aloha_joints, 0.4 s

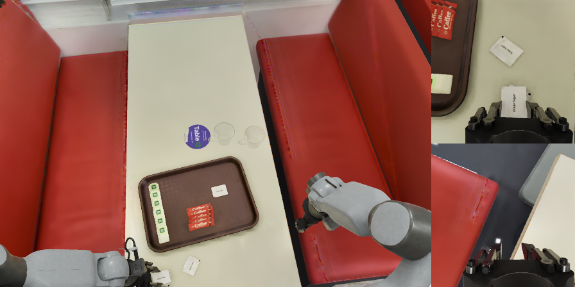R joints 72 67 -146 102 -54 34 10, 431 -280 95, 0 0 -100, -55 84 0, 35. L joints -65 -35 146 -129 -64 17 -1, 262 207 32, 13 -34 -93, -95 -32 -1, 42. Camera 61 -6 1308, 50 3 -87, 4 -100 -1
[-1.143, -0.613, 2.541, -2.253, -1.120, 0.292, -0.016, 0.47, 1.254, 1.161, -2.552, 1.780, -0.943, 0.593, 0.166, 0.39]

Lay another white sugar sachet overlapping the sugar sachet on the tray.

[-1.211, -0.656, 2.436, -2.272, -1.221, 0.363, 0.016, 0.00, 1.254, 1.161, -2.552, 1.780, -0.943, 0.593, 0.166, 0.40]
